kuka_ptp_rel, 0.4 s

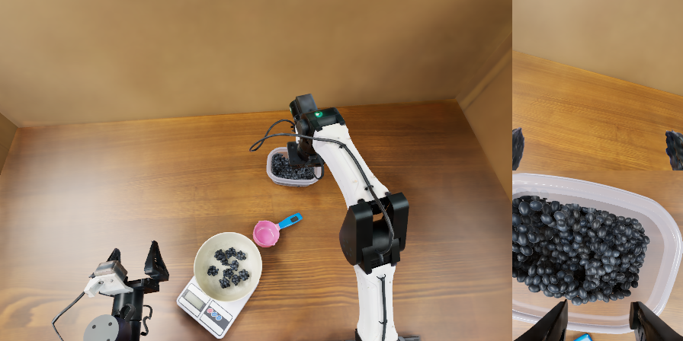R joints 12 132 122 -71 3 10, 483 -160 115, 17 -2 -99, 2 -100 3, 36. L joints 4 2 2 -5 2 -14, 246 259 195, 100 3 -8, 5 -97 25, 88. Camera 71 -4 865, 47 -2 -88, -7 -100 -1

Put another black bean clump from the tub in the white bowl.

R: PTP_REL {A1 -0.11, A2 0.75, A3 -0.41, A4 1.88, A5 0.27, A6 0.05}
R: GRIP(36.3)
